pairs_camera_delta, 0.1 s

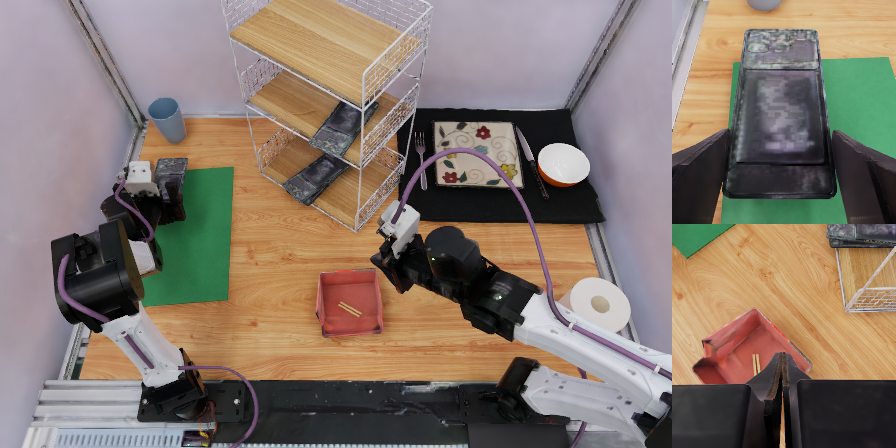R 72 62 844, -70 -29 65, 63 -67 38, 0. L -397 -66 1080, -3 -70 72, 100 -3 1, 75. Camera 971, -2 -51 -86

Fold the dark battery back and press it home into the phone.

L: position x=-4 y=+19 z=+16 rotation rx=-4.4 ry=+0.2 rz=-2.4 grip=-40
